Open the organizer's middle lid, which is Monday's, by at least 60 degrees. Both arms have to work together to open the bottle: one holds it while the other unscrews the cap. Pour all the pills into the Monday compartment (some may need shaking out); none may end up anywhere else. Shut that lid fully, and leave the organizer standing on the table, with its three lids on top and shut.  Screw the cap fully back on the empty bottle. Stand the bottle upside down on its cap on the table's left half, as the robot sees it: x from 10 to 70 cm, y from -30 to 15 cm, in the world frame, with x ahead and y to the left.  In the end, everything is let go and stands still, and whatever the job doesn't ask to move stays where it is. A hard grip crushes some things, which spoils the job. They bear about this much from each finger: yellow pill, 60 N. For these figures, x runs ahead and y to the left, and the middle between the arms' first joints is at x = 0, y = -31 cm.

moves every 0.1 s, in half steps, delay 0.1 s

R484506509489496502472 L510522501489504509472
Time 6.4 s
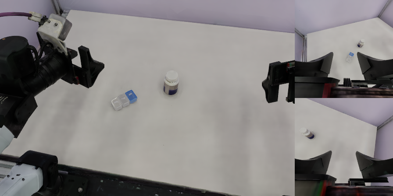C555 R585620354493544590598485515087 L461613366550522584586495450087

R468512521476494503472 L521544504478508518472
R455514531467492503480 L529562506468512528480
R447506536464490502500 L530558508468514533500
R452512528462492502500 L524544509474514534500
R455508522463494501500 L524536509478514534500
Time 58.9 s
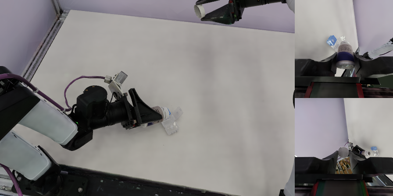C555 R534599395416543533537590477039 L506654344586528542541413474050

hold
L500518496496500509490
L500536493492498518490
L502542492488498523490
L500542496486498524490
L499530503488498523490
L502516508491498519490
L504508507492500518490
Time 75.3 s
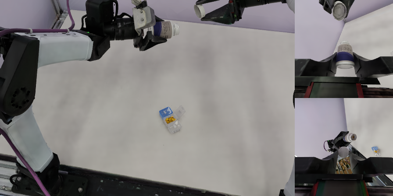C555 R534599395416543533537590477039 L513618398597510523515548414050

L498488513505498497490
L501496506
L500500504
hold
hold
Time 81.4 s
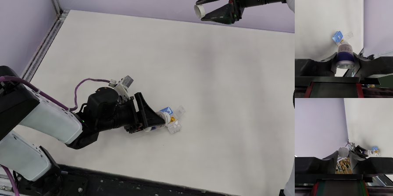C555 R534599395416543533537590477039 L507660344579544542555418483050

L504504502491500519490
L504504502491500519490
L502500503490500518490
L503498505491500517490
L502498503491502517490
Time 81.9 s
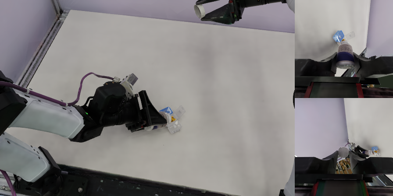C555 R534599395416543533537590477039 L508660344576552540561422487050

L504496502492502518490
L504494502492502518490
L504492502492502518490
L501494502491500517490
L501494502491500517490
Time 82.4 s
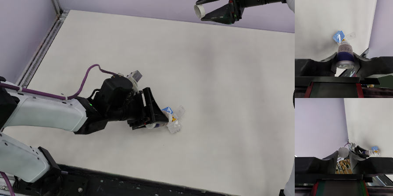C555 R534599395416543533537590477039 L509660345571560537568427490050

L500494500490500518490
L501492502491500517490
L501492502492502518490
L500496500491502519490
L500496500491502519490
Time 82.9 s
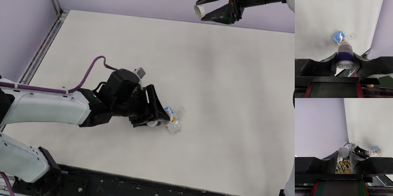C555 R534599395416543533537590477039 L510658345566566535573432492050

L499500498489500520490
L496506498489500520490
L494510497487500521490
L494510497486500524490
L494508497486500524490
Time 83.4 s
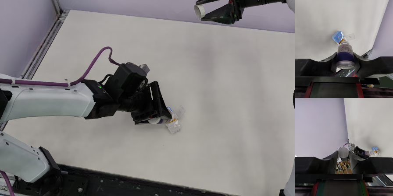C555 R534599395416543533537590477039 L510657346561572533577437495050

L495506496485502525490
L492508495484502528490
L490510494482500529490
L489510493483500531490
L488510491483500533490
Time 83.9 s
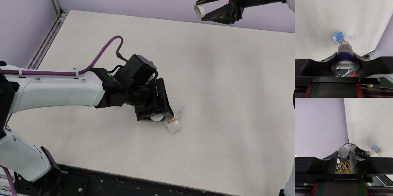C555 R534599395416543533537590477039 L512656347553580528583445498050

L487508489479500535490
L486508492477500537490
L482508490477500539490
L480510486476500542490
L479508484476500542490
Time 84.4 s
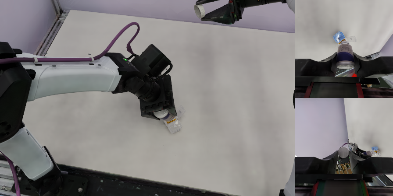C555 R534599395416543533537590477039 L514656348540589521591458502050

L479508484474500543490
L477506485475500545490
L475506485475500545490
L474506483474500546490
L472506480474498546490
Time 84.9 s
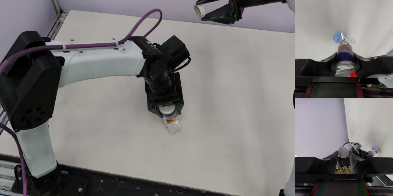C555 R534599395416543533537590477039 L517656349522597511597477505050

L471504482474498546490
L473504481475498545490
L473502481474498543490
L474500483479498535490
L474500483482498529490
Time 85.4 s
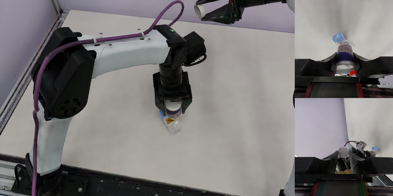C555 R534599395416543533537590477039 L519656351508600503600492505050

L474500483486498524490
L481498488489498520490
L485498490490498518490
L481500488491496517490
L477500485491496517490
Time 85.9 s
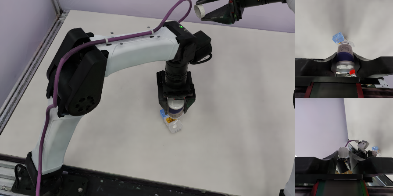C555 R534599395416543533537590477039 L520657351504600501600496505050

L475498485491496517490
L476498484492496514490
L477500485492496514490
L477500485492496514490
L479500487492498514490
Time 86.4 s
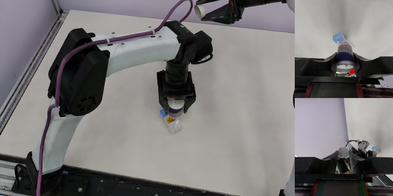C555 R534599395416543533537590477039 L520656351503600500600497505050

L481500488493498511490
L484498489495498508490
L488498491496500505490
L492498495
hold
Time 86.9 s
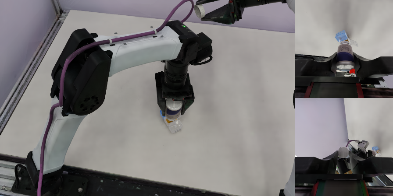C555 R534599395416543533537590477039 L517657350497600497600503506050

hold
hold
hold
L503500501501532497490
L503500501501564497490
L504500500499594498490
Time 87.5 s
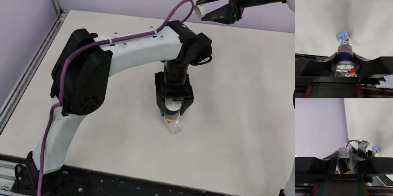C555 R534599395416543533537590477039 L517656349497600497600503498050

L504504500499610498490
L500508500498618501490
L495508499498620501490
L495506503498622501490
L496504505500622500490
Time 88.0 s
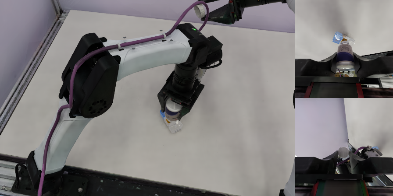C555 R534599395416543533537590477039 L518657349497600498579500438050

L497504506500622500490
L500504507497622499490
L501504509497622499490
L501504509497624499490
L500504507497624499490
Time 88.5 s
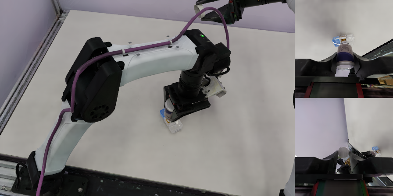C555 R534599395416543533537590477039 L518656349497600498521499402050

L499504505497624499490
L498500504499624498490
L504492507499624494490
L509488507499624491490
L511486507499624491490
